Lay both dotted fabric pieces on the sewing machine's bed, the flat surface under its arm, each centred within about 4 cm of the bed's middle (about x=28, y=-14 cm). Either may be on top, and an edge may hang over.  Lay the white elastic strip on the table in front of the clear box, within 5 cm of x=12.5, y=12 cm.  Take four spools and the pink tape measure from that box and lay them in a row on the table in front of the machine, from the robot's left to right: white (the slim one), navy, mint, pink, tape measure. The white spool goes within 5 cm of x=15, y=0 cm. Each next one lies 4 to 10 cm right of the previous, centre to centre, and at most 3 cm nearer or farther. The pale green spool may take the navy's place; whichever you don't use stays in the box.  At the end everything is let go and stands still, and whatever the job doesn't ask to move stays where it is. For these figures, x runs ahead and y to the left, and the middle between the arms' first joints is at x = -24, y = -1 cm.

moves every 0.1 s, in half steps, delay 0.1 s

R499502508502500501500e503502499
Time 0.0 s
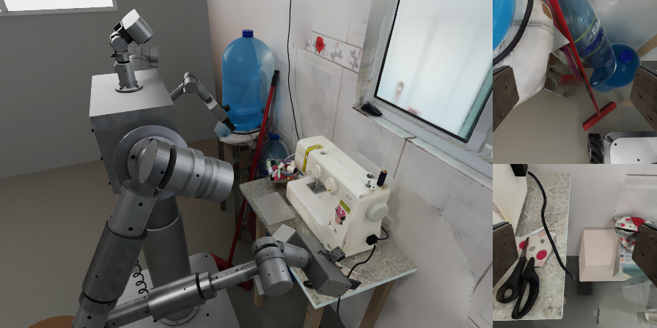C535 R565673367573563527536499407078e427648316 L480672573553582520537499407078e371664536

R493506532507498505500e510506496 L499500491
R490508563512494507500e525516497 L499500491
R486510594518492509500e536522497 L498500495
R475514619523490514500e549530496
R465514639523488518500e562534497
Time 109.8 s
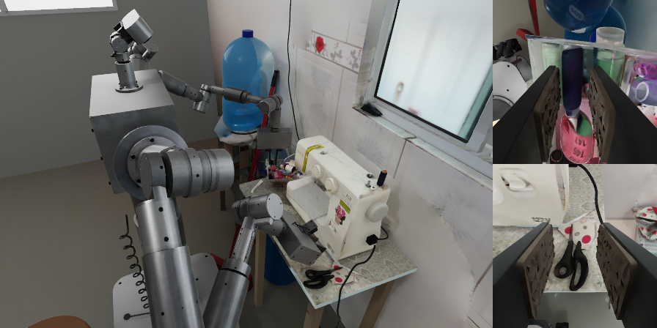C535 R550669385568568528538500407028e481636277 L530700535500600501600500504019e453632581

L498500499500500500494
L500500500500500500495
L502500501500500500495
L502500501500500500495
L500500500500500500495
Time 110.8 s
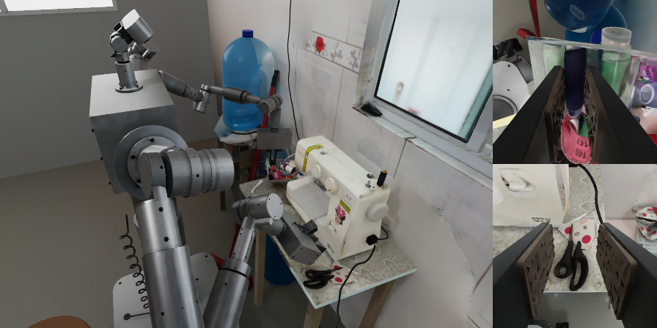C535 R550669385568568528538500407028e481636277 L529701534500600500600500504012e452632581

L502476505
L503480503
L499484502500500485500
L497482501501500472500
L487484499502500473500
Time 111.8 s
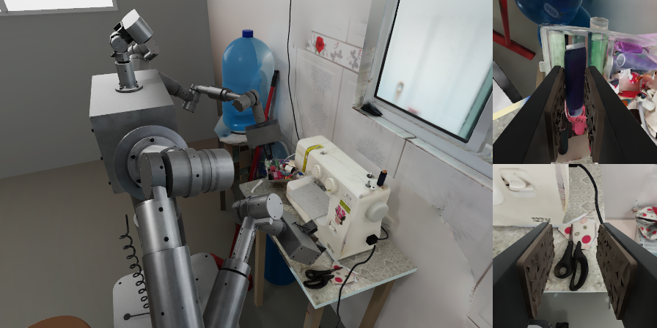C535 R550669385568568528538500407028e481636277 L526691532527596501596473503012e438635589

L479488489500500485500
L487494495501500492500
L496500498
hold
hold
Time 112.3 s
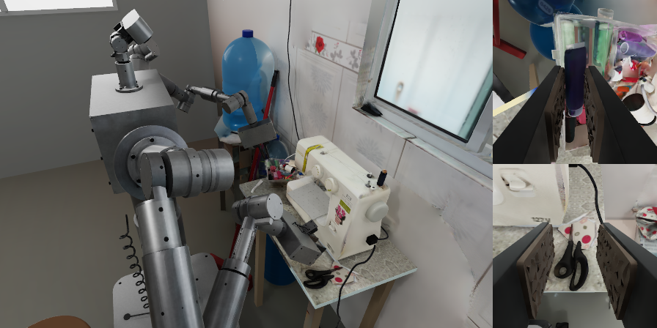C535 R550669385568568528538500407028e481636277 L522690530535594501594465502012e433637591

hold
L501496466500506500500e517500490
L502488404500520500500e554498468
L501486390500522500500e562494465
L502490442498512499500e532496481
L502496486
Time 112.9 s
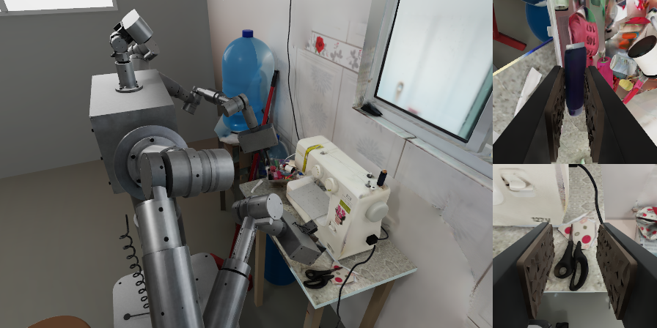C535 R550669385568568528538500407028e481636277 L523688514535594497593465492012e441636586

hold
hold
hold
L508520438500512500500e528506468
L515560303497540501500e587514397
L504580204498562499500e620510337
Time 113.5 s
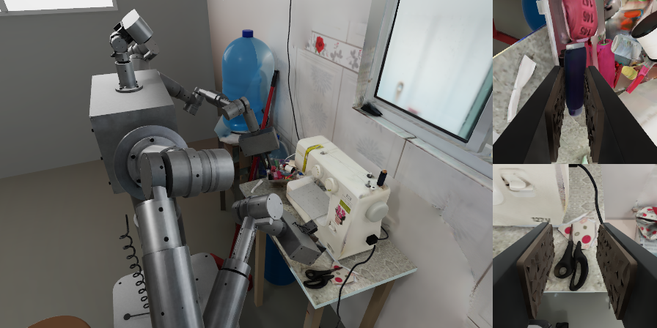C535 R550669385568568528538500407028e481636277 L524692504534594495593466485012e445637581

L490558254501552498500e596498355
L491520389503524499500e541496430
L499502476
hold
hold
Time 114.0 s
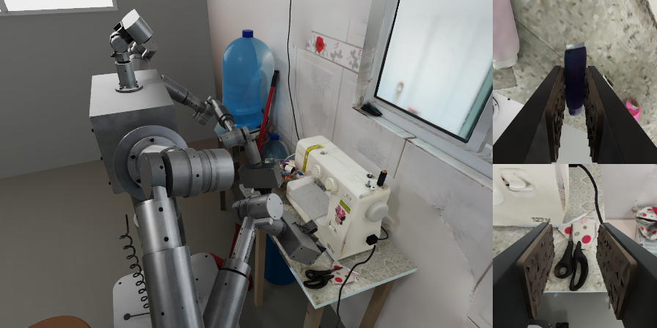C535 R550669385568568528538500407028e481636277 L523702465531594485585466460012e461638558

hold
L499512497
L497522497
L498516499
L498516499
L500520500
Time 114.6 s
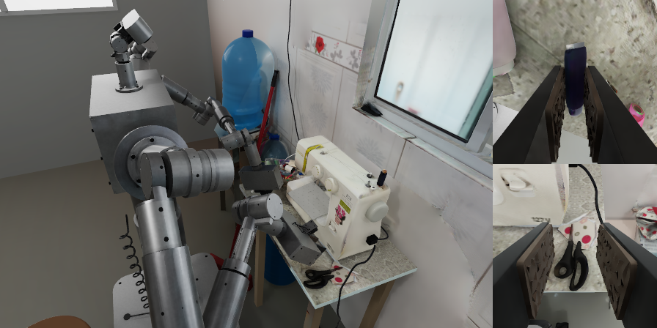C535 R550669385568568528538500407028e481636277 L523704465532594486585465460012e461638558

L500514500
L500508500
L500508500
L500504500500500500514
L500502500500500500512
